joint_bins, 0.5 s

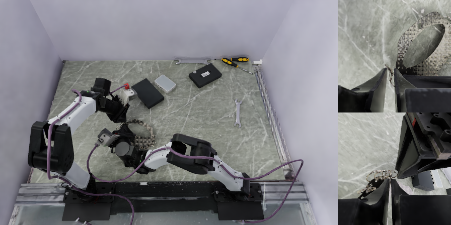R joints 76 134 75 49 50 -38, 273 185 78, 90 43 -11, 37 -60 71, 3. L joints -10 91 60 -38 29 35, 310 181 89, 24 -54 -81, -80 -58 15, 12. Camera -175 7 957, 51 -3 -86, -1 -100 3

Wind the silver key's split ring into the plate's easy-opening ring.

128 128 128 128 128 128 0 106 161 175 80 87 122 32
